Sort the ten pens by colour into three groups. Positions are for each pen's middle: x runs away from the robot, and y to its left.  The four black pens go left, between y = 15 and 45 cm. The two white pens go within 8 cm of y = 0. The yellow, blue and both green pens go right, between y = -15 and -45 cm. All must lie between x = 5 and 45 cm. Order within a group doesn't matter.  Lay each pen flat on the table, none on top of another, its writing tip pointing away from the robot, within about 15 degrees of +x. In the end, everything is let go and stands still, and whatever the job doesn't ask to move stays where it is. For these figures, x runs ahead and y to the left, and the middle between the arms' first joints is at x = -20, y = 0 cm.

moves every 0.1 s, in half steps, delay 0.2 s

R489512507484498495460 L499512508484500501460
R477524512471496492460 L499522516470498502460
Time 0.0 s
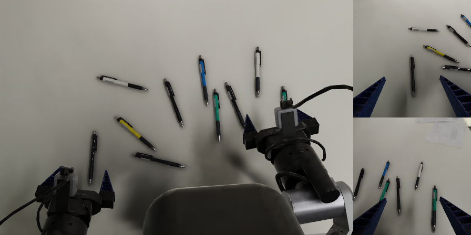C578 R553757309482559579597499523104e574715192 L445759275505560580600503492103e440695158

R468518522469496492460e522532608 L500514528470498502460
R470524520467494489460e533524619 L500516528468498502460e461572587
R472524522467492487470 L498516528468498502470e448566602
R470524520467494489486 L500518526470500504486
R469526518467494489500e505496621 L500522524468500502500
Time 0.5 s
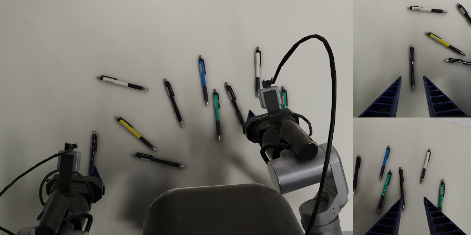C578 R548763311485577562597499525043e576720210 L445765277503579562600501493042e437708170

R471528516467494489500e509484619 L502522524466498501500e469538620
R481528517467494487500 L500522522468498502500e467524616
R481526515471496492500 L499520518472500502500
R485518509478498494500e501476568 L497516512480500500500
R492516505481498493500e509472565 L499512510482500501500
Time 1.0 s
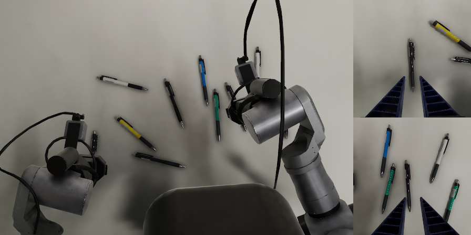C578 R541771316491594532595498531029e574719241 L445772281501595532600501494029e428719201

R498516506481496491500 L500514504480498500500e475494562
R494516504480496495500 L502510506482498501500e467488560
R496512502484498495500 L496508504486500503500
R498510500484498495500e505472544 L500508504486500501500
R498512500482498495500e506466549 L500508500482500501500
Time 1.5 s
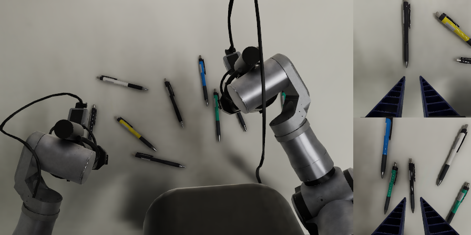C578 R538775317496599515594499534029e572713256 L445775283500599515600500495029e424719216

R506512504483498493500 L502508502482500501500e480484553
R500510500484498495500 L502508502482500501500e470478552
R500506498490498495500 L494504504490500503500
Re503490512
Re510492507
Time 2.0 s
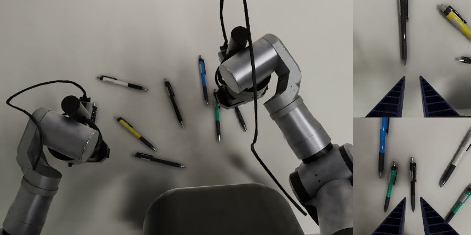C578 R538777317500600501594500535029e570707265 L445777283500600500600500495029e422717227

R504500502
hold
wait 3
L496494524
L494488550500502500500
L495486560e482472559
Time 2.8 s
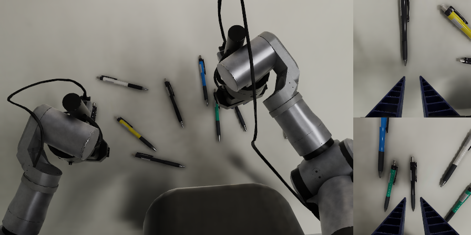C578 R538777317500600500593500536029e570705267 L445777284499600499600501495029e421716229

L496490552500504498500e476468552
L493492538
L498498530
L500500526e486476527
L502502524500502500500e480474527
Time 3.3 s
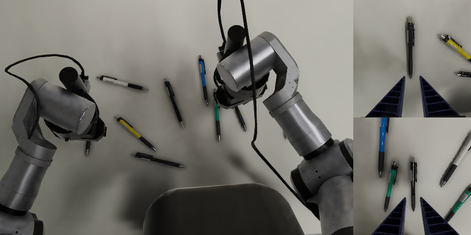C578 R538777317500600500593500536029e570705267 L443775296500600499600500493029e419710240

L494500522
L501500510
L502504506
L502510506502502498500e481482511
L501510508e479478512
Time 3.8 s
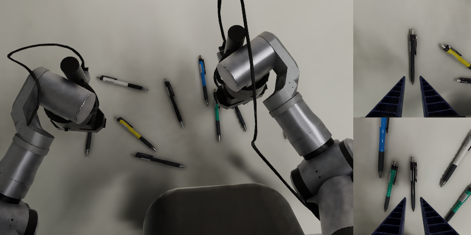C578 R538777317500600500593500536029e570705267 L443775300499600499600501493029e417706245

L495508508500504502500
L504510506
L504508504
L504504502e494490506
L504500502e492490505
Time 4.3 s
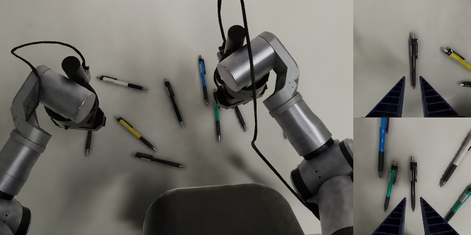C578 R538777317500600500593500536029e570705267 L442777302499600499600501491029e415704247

hold
hold
hold
R500520500 L504518502
R500540500 L504538502
R500540496 L502538498
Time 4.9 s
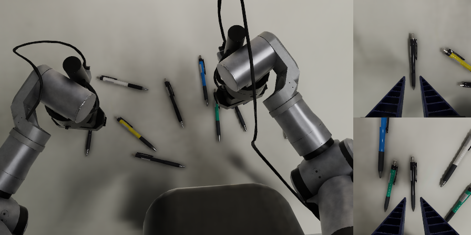C578 R538778317500600500593500536029e570705267 L443778302499600500600501491029e414703248

R502530494e506496502 L498530496
R500520498e510494505 L500520496
R504512500 L500514496
R500504500500500500471 L500508498500502500471e496494504
R500502498500500500471 L500504498500502500471e494494504
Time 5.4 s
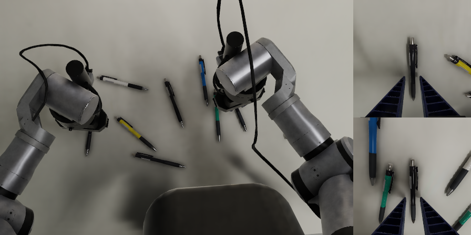C578 R538785317500600500593500536029e570705267 L443785303499600500600501491029e416704248

R500502498500500500485 L498500500500500500485
R500500500500500500493 L500500500500500500492
R500500498500500500493 L500500500500500500492
R500502498500500500493 L500500500500500500492
R500486500 L500486500
R500472500 L500472500
R498452502 L500452502
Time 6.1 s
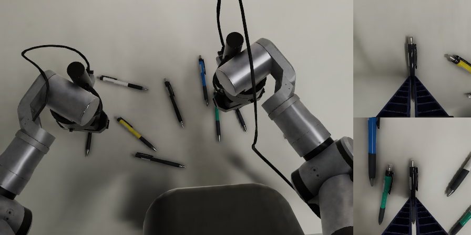C578 R538785317501600500593500536008e570705267 L443785302500600500600500490008e415703248

R498440504 L500440502
R496460506e519482513 L502462504
R498486504e515488509 L502488504e492488505
Le494492504
hold
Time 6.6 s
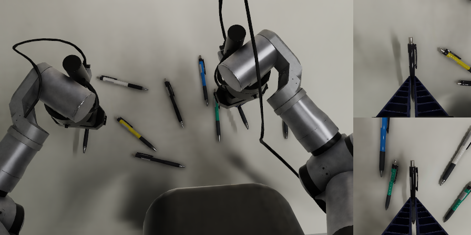C578 R538776317500600499594500535008e573703269 L443776302500600500600500490008e413701249

hold
hold
R498498502500544500493 L500502498500460500492
R498500502500590500493 L500502498500418500492
R500502498500604502493 L500502496498408500492
R502502494500602502493 L500502498498410498492
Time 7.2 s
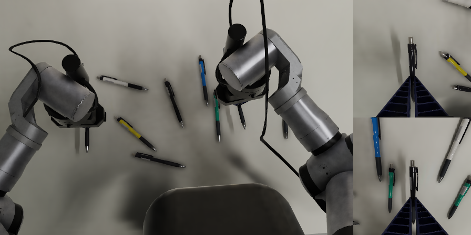C578 R538775317501600500597499522008e573703269 L443775303499600500600501503008e412700249

R498502496500602502493e503510486 L502502498500410498492e501508488
R496502498500602502493e505508488 L500502496500408500492e499506488
R502500500500602500493 L500500498500410500492
R498500498500602502493 L502500498500410500492
R473500486494574506493 L493500491500432498492
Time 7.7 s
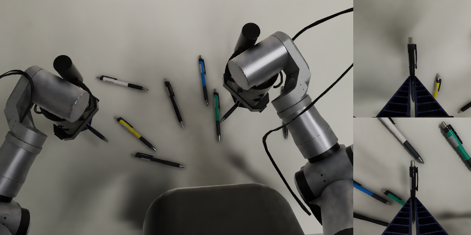C578 R538776317500600500565500424008e572707265 L443775303500600500554500584008e414705245

R450500476489544507493e486500503 L481500487500456498492e479498480
R440500473487536507493e489496509 L473502484500462500492e471490482
R446500476487534507493 L473500486500464500492
R440500473487534509493 L475502484498462500492
R440500473487536507493 L471500486500460500492
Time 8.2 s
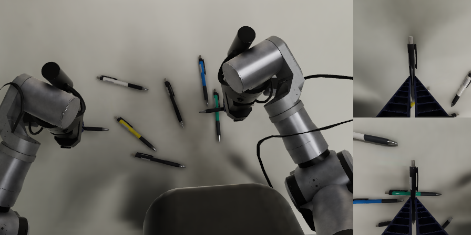C578 R528775313495600494514495401008e568709263 L439775301500600500503500600008e413706240

R442502472487536507493e488502497 L473500484500462500492e476492478
R442502472487536507493e496502498 L473502484500462500492e473488480
R446500476490534505493 L471502486500462500492
R438498475489536509493 L475502484500462500492
R438500473489536509493 L473500486500462500492
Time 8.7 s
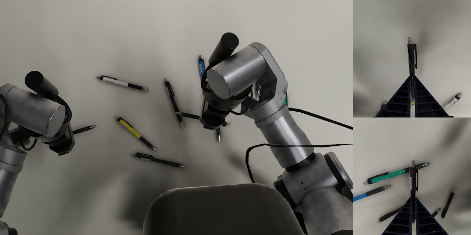C578 R513775307485598487480484403008e562711261 L432776297501600500466500594008e409706235

R440500473487536509493e495506490 L473502484500462500492e481492481
R440500475487536509493e501504492 L475504484500462500492e479488480
R448502476490534505493 L473504484498462500492
R438500471489536507493 L475504484498462500492
R438502473489536509493 L473504486500462500492
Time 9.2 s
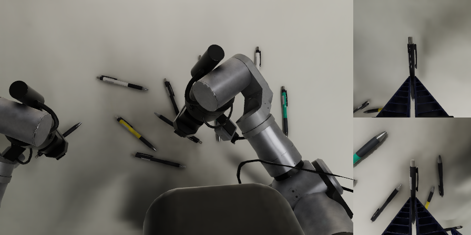C578 R497775300472595484450471418008e558713258 L425776294500600500435500576008e406705229

R440502475489536509493e495508482 L477506484500462500492
R465502485492520505493e514500503 L487504491500478500492e493496487
R469504482494518504493 L489504491500478498492e493496487
R479502490496516502493e504502498 L488502493500484500492e497500490
R461502479494518506493e502504494 L485506491500478500492
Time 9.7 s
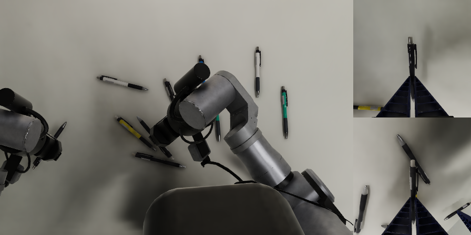C578 R484776295462591485432461438008e555715253 L419777291500600500415500553008e405706225

R478502494496516502493e506500502 L492504493500482500492e503504490
R463502481494518506493 L487506489500478500492
R477502492496516504493e504500498 L490504495500484500492e503504492
R463504479492520505493 L487508491500478500492
R479504492496516502493e504500502 L492506495500482498492e505504492
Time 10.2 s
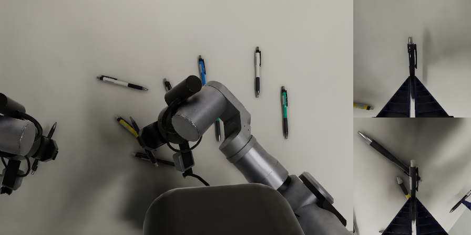C578 R476776292457589487424456453008e555716251 L415778289500600500407500537008e405707222

R461504479494518506493 L489510491500478498492
R477504492496514502493e504500502 L492508495500484500492e505504492
R463506481494518506493 L491512491498480500492
R463512487494526504493 L488514493500472500492
R466512477492520505493e496502496 L489514491500476500492
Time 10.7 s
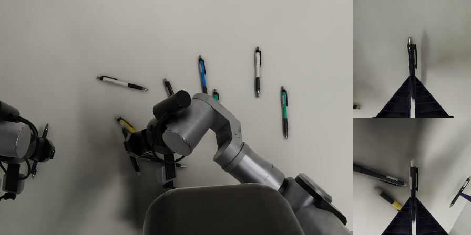C578 R468777289451587490419451468008e555717250 L413780288500600500402500520008e406708220

R473512484492520505493e508498505 L494514494500478500492
R490512495496512500493e507496509 L498508498500486500492e506506496
R486508493496510502493 L500508498500486498492
R484510495496516502493 L496510498500482498492
R491508491496510502493e504500502 L498508496500490500492e502502498
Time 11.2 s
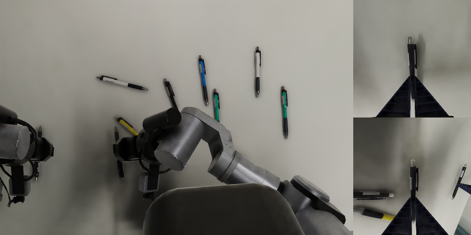C578 R461779286447585494417447486008e555717249 L411782287500600500400500501008e408710219

R491506491496506502493e506498506 L498506496500492500492
R496510500 L498506498
R492512495 L498506500
R498510498e502498506 L502504498e494496502
R498508498 L502504500
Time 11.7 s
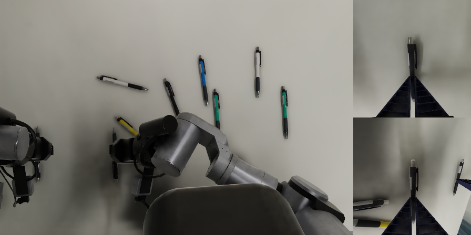C578 R459781285445584496417445493008e555717249 L410784286500600501400500493008e409710218

R496510500 L500506498
R494512498 L500506498
R496506498e502498504 L500504498e494496502
R498506500 L500504498
R500504500500500500515 L498504498498500500515
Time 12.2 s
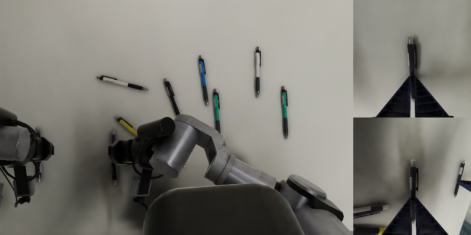C578 R458783284446584496416445494008e554717249 L410785287501600501400501492008e408710218

R500504498500500500515 L500502498500500500515
R500502498500500500511 L500500502500500500511
L500500500
hold
hold
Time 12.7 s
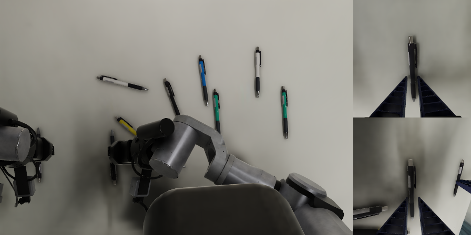C578 R458784284445584496417445493021e554717250 L410785286501600500400501492021e408709219

hold
R506488506 L506488500
R511474511 L512476503
R528466528502500496507 L529470508502518500506
R541466541503500490507 L543468513502534500506
R526478530503500492500 L531482508500564500500
